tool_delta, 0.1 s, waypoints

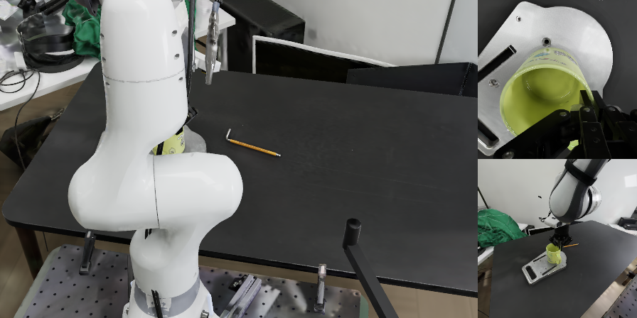R -150 934 1128, 0 100 0, 76 0 -65, 6. Camera 1045, 0 68 74, 100 0 0

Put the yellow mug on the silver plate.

R499501501500500501528
